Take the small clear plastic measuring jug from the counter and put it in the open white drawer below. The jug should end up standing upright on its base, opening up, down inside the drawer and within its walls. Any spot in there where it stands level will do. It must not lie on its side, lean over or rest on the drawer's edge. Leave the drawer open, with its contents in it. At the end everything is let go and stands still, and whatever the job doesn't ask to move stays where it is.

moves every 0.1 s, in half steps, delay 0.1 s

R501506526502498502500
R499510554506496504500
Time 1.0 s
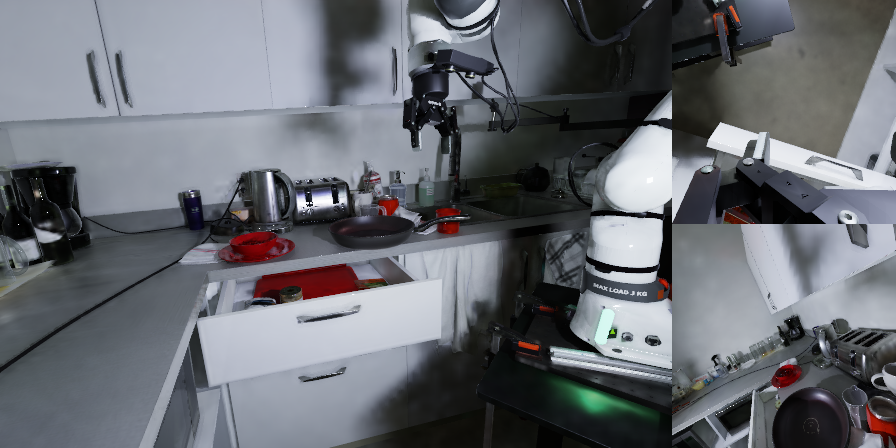C514 R550513429499598479418487445088e657449389

R500516582510494506500
R501520602510494506500
R501520606510494506500
R501520608512492508500
R501520608512492508500
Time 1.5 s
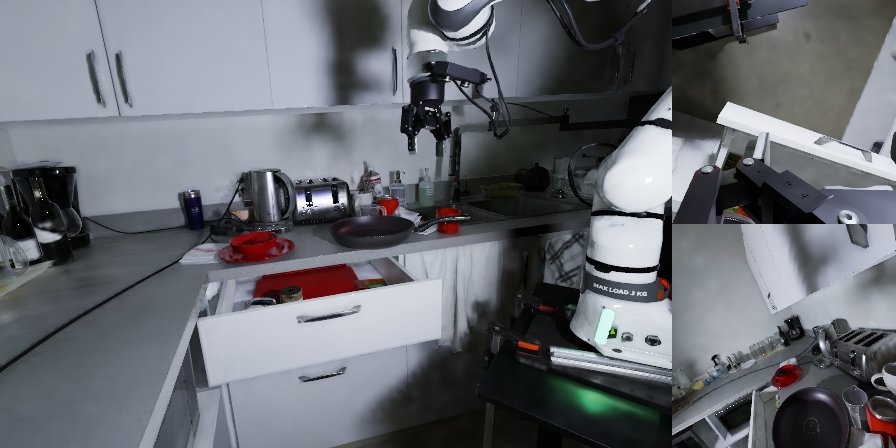C514 R550516444496599484419487442088e655448391

R501518608514490508500
R500514586510492506500
R500514586510492506500
R500514590512492506500
R501514602514492506500
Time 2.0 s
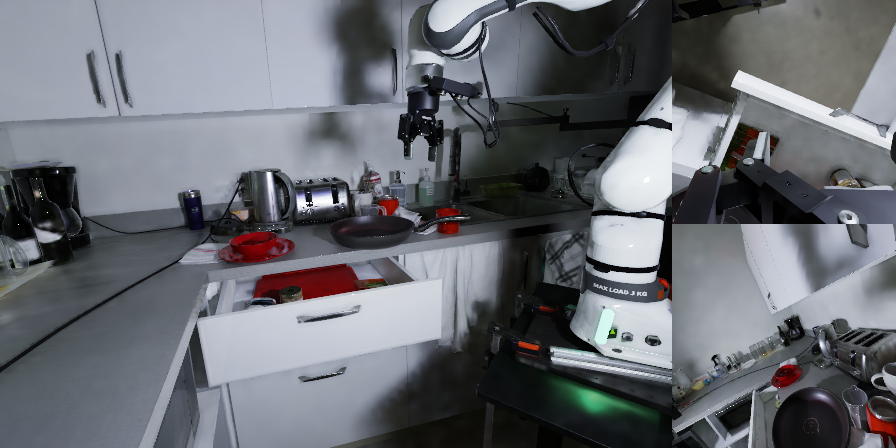C514 R550520459492599489422487439088e651447395

R500510586510492504500
R500510590510492504500
R499510594510492506500
R497510606512492506500
R498508590510492506500
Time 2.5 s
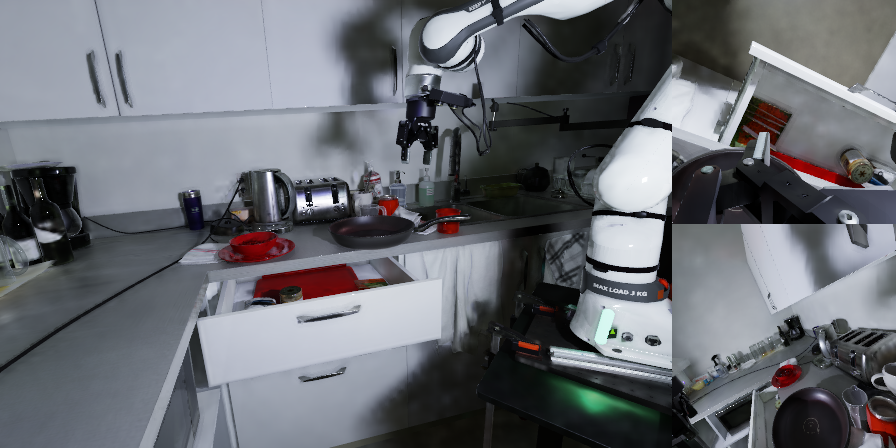C514 R550523474489599495424488436088e648446398

R499508592512492504500
R497508596512492506500
R497510606514492506500
R498506590510492504500
R499508594510492504500
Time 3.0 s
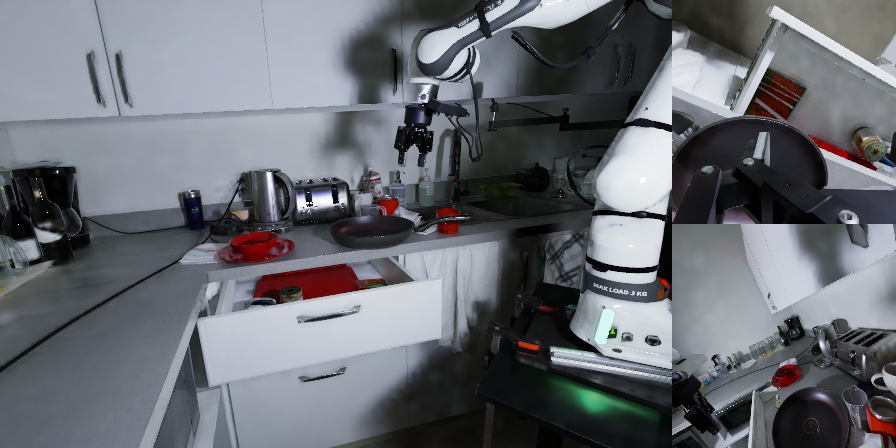C514 R551526489486599500427489433088e644445403

R497508598512492504500
R497510610514492506500
R499508592512492504500
R501510594512492504500
R499508598512492504500
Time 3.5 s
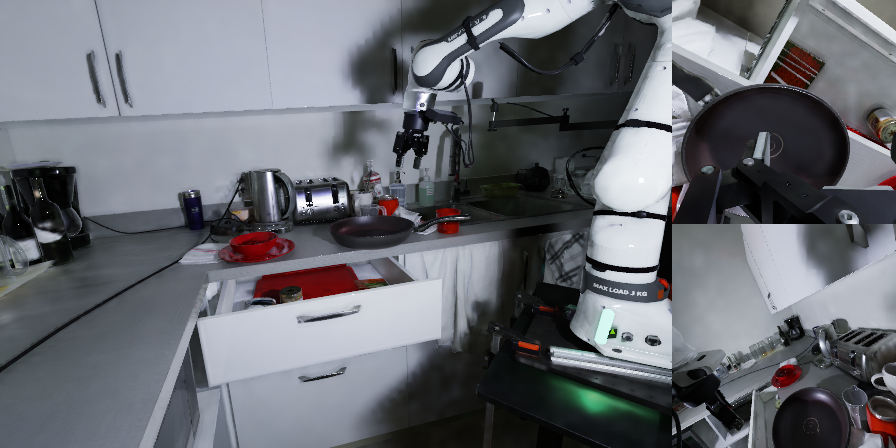C514 R551529504482598505429491430088e639445410

R499510608514492504500
R499506592510492504500
R497508594510492504500
R495508598510492506500
R493510606512492508500
